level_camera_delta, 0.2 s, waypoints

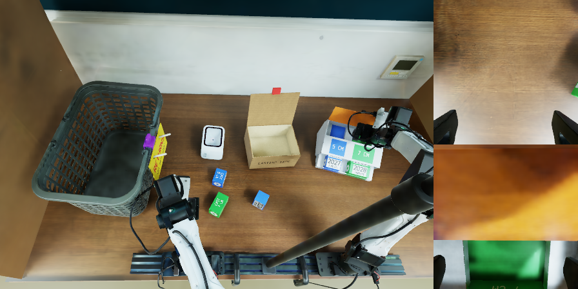R 630 822 578, 16 80 58, 96 0 -27, 94. L -84 836 285, -1 91 42, 100 0 3, 75. Camera 940, 3 84 54, 100 -4 0

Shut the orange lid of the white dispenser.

R495459485503500499501 L500500500500500500501
